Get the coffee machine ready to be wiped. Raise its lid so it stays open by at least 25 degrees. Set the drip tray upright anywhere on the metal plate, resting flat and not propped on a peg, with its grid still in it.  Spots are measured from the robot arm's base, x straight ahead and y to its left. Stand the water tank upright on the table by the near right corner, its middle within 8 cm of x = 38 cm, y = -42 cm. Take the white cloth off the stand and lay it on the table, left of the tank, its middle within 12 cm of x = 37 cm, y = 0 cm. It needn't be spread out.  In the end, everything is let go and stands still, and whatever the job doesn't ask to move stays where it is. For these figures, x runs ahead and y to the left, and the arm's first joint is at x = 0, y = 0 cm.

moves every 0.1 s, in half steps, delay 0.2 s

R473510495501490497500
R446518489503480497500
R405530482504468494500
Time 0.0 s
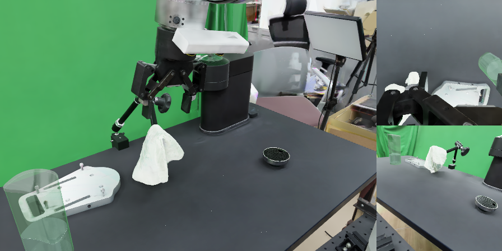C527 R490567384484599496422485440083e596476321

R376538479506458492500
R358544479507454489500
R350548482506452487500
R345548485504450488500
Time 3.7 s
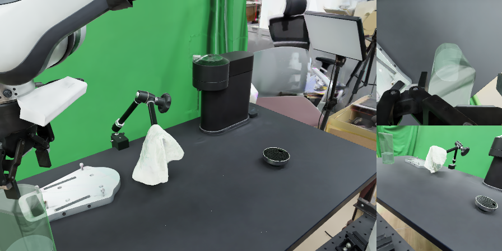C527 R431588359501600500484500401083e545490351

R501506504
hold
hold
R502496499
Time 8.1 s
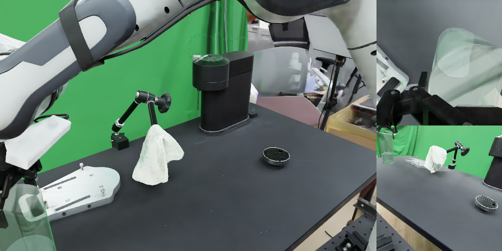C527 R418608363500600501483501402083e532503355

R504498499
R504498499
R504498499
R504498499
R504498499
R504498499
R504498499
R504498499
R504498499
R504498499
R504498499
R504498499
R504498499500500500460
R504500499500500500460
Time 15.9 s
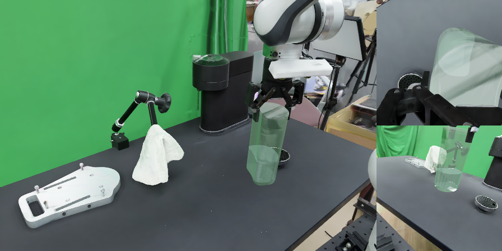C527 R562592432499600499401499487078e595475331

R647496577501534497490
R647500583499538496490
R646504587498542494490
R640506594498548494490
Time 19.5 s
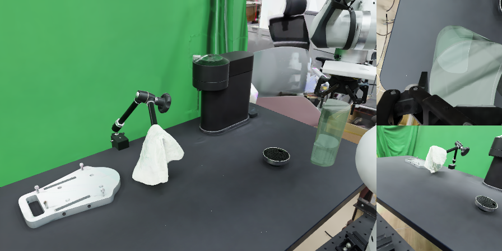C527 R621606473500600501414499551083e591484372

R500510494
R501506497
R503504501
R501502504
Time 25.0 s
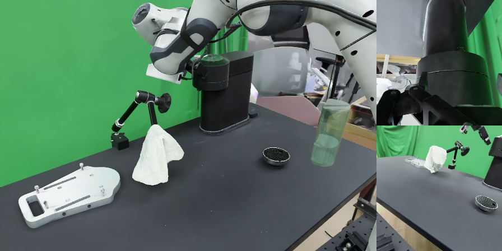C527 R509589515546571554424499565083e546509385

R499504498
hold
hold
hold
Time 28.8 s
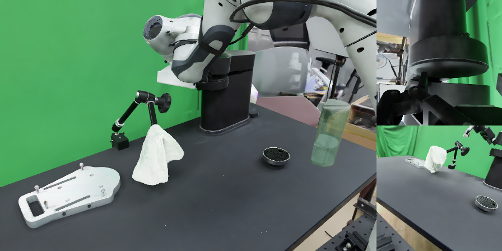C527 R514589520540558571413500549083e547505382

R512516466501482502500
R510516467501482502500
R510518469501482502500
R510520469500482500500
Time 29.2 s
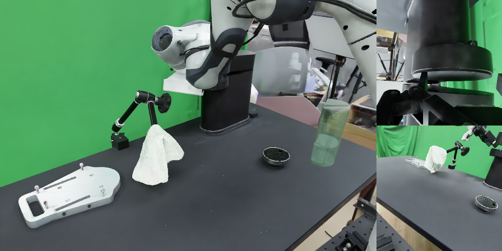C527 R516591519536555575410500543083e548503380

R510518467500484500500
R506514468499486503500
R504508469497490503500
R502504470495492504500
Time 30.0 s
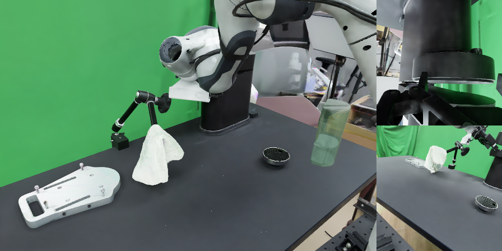C527 R517593518531552579407501536083e548502379

R507506478494496502500
R506506487
R504506494
R500504500
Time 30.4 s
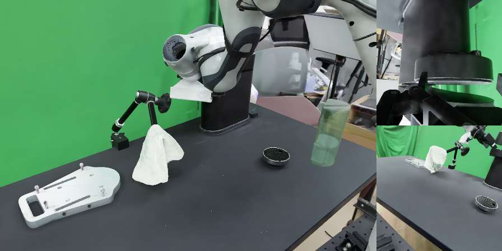C527 R518593515529554579406500534083e549500378

R497504503
R498502505
R496500506
R496500506
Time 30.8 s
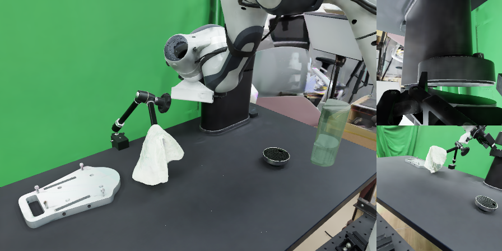C527 R518594514529555579406500534083e550499378

R496500506
R496500506
R496500506
R496500506
R498500505
R498500507
R500502506
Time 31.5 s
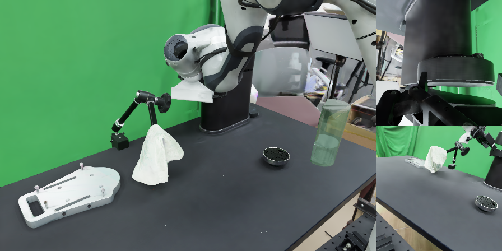C527 R518594514528555579406500534083e550499378

R499502504
R501504504
R501504504
R503504503
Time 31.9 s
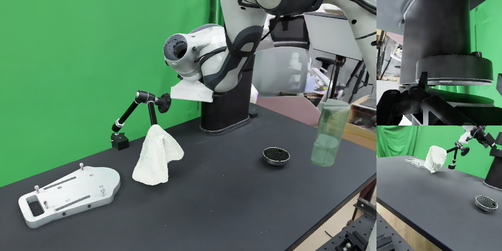C527 R517593514528555579406500533083e550499378

hold
hold
hold
hold
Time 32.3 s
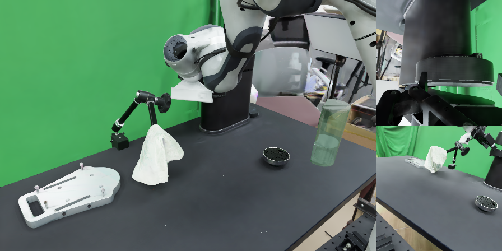C527 R518594515529555579406501534083e550500378

hold
R503492508501504502500
R505486515
R508484523
R509488526499504498500
R511494526
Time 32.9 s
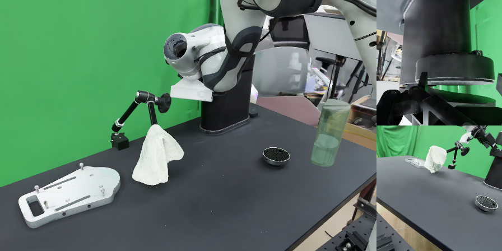C527 R518592516529555579406499535083e550500379

R511498526
R510498522
R509496520
R506488513
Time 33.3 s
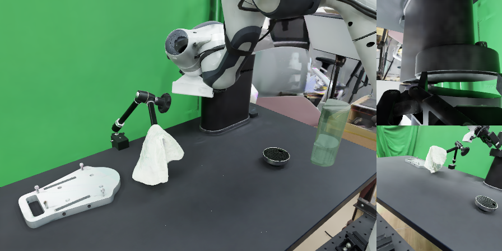C527 R520591520530555578407500536083e550501380

R504484507
R505476502
R507468502502500499500
R512446504504498505500
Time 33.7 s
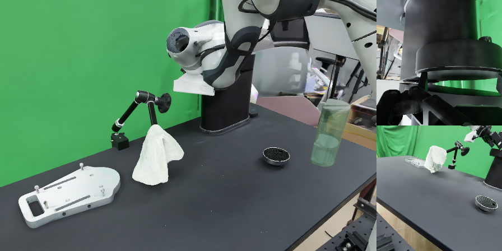C527 R521591521530555578407500537083e551502381

R520424508505498509500
R526402514506498513500
R532386519509498514500
R539378522510498516500
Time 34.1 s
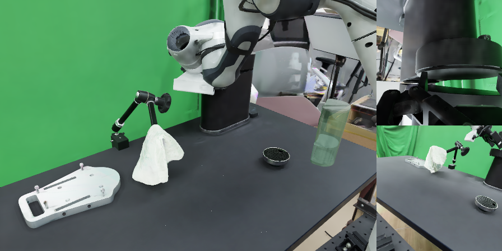C527 R520589522529556578407497537083e552500381

R544378525510498516500
R551382525510498516500
R553388526509500514500
R555398524508500512500
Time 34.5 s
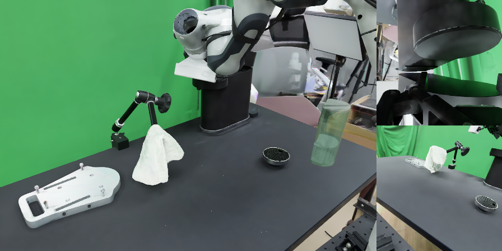C527 R522576525524555580408487536083e556497379

R552408522508498510500
R542422511506498506500
R534432499506498504500
R520446478
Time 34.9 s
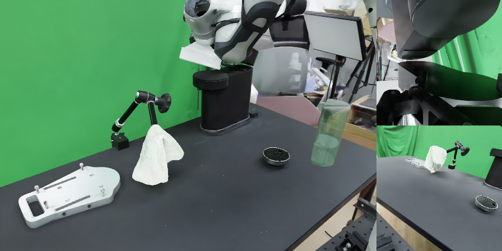C527 R526567528520555581409479537083e560494378

R508454461
R501456453
R502462455
R505468454
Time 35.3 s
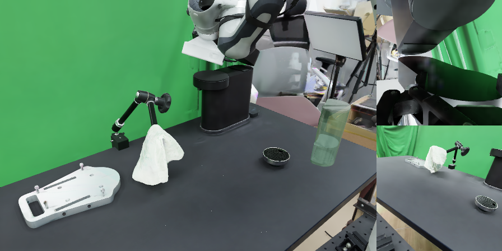C527 R526564527519554582409478536083e562492377

R508476455
R510484454
R507494453
R507498453
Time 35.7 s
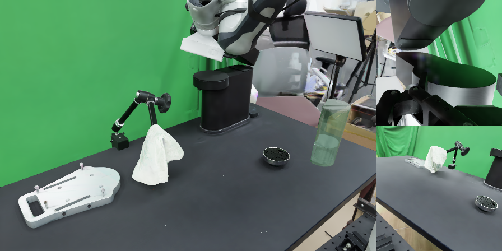C527 R525560524518553583409478534083e563490374

R507498453
R507498453
R512496460
R514496466
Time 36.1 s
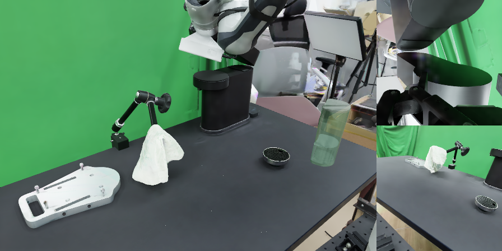C527 R524560521518554583409478534083e563489372

R516498471
R516498473
R514498474
R511498477
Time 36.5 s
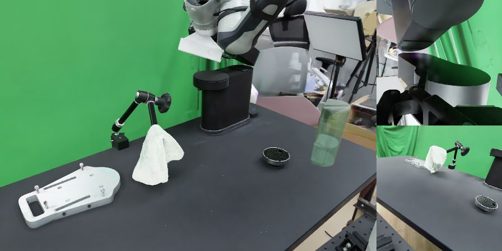C527 R524560520518553582409478535083e564488371

R507498483
R505498490
R501500497
hold
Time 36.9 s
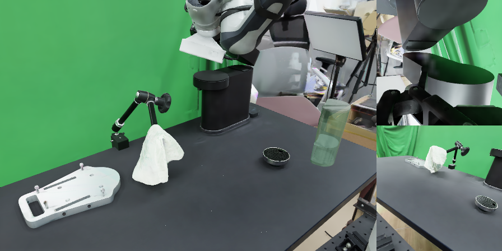C527 R525559516519553582409478535083e565486369

R499500504
R498500505
R498500505
R498500505
R498500505
R498500505
R498500505
R498500505
R498500505
R498500505
R498500505
R498500505
R498500505
R498500505
R499502503
R499502503
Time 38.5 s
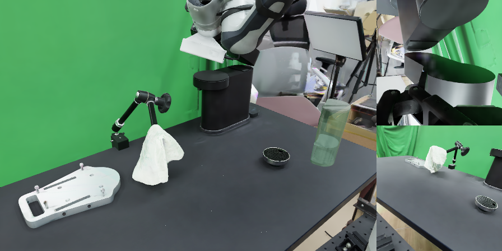C527 R525559516519553582409478535083e565486368

hold
hold
hold
hold
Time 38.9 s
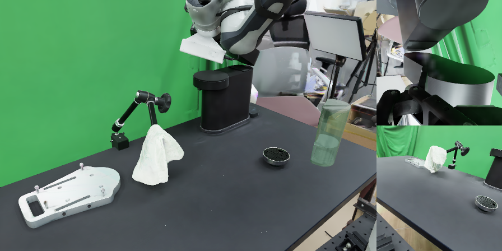C527 R525560517519553582409478535083e565486369

hold
R518522479491494499500
R535546460480490498500
R559576431468482498500
R574596407456476500500
R584600387452472502500
R584598374450472502500
R579596367450470502500
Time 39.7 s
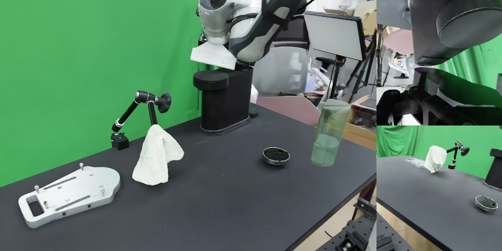C527 R535573511515566574406487532083e569485369

R574594365450470502500
R572592365452470502500
R574590369454470503500
R574590371454470503500
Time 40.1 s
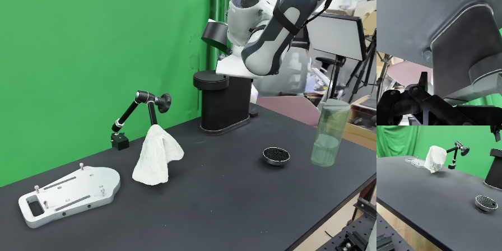C527 R548590496509583555403495523083e576482367

R577588374456470502500
R580588375456470500500
R581586377456472500500
R579586380456472500500
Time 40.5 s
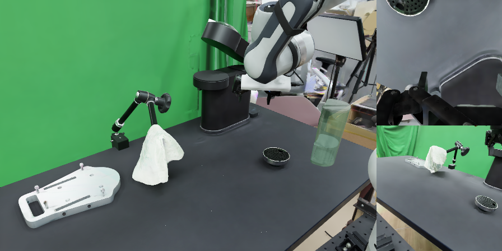C527 R559606481503594535401499510083e580481366

R578586382456474500500
R571594398458474500500
R563602411458476502500
R541606441471484502500
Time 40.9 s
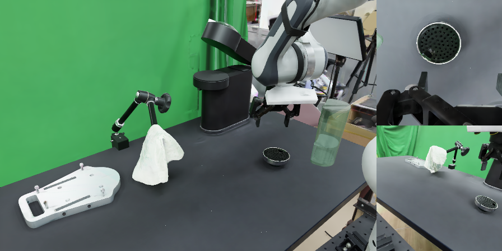C527 R572620465501599512400502497083e582482369

R525606468484490503500
R509574489492496503500
R499542504
R498514511
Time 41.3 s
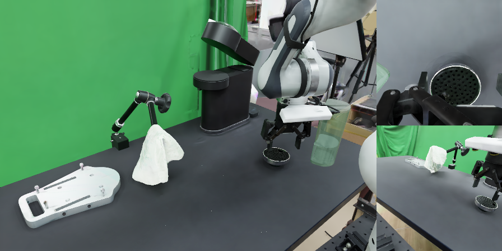C527 R578635456501600499401501490083e582486375

R498498513
R499492511504500505500
R500492506
R501494504
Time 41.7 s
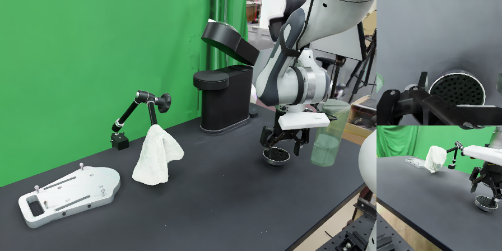C527 R577638457501600498401501490083e581488379

R503494501
R499496498
R499496496
R499496496
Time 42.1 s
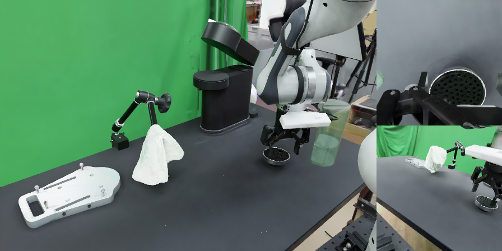C527 R578638458500600499401500490083e582488379

R499496496
R501496496
R501496496
R501498496
R500498494
R500500494
R500500494
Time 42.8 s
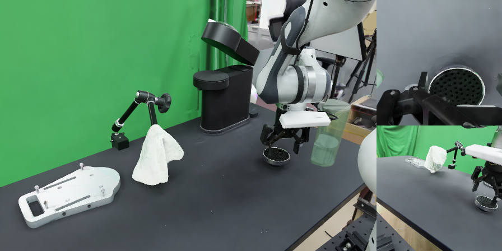C527 R577637458500600500401500490083e582488379

R501500496
hold
hold
hold
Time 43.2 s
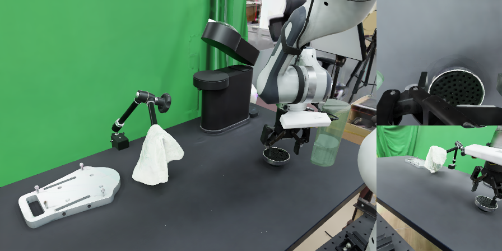C527 R577637457500600499401500490083e582488379

hold
R501518502
R499536504
R499554504
R499568509
R501562508
R501558515
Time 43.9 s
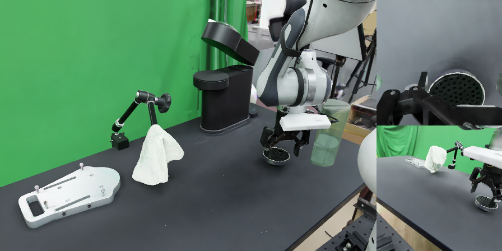C527 R577640456499600500401499490083e581489380

R499550522
R498542526
R498534532
R498528537
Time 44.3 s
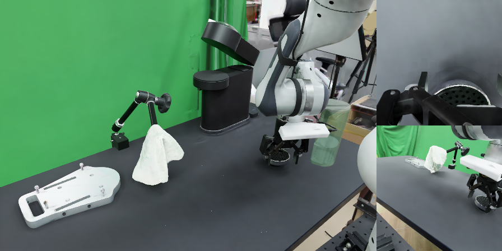C527 R577646456500600500401500490083e581492384

R498522537
R497520539
R498518537
R497518535
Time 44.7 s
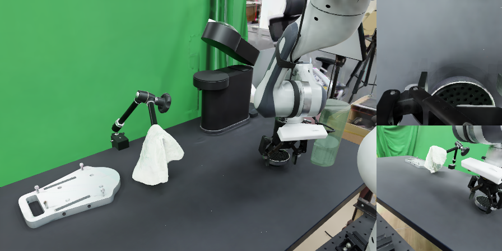C527 R577647459500600500401500490083e580493386

R499518528
R498518520
R499518515
R498518513
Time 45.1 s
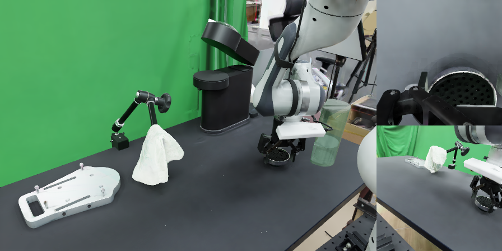C527 R577647461500600502401500490083e580494387

R498518511
R498518511
R499516511
R499512509
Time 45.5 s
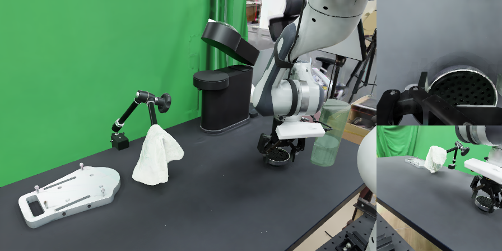C527 R577648462500600501401500490083e580495388

R499508504
hold
hold
R499496498
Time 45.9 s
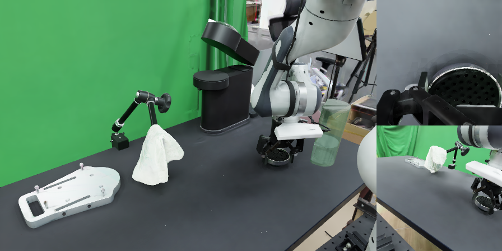C527 R577650463500600499401500490083e580497389

R501494497
R501494497
R501496497
R499496498
R499496498
R499496498
R499496498
R499496498
R499496498
R501496496
R501496496
R501498496
R501498496
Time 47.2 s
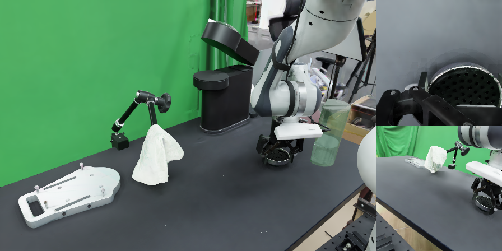C527 R577649464500600500401500490083e580497390

R501500496
R501500496
R501500496500500500460
R501500496502500499460
R501500497502500499460
R500502500502500499460
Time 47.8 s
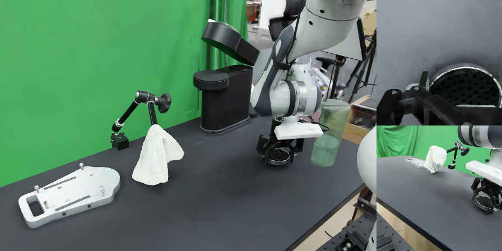C527 R577649463500600499401500490081e580496389

R499500504502500499460
R499500504
R499500504
R499500504
R499500504
R500484500
R501468496
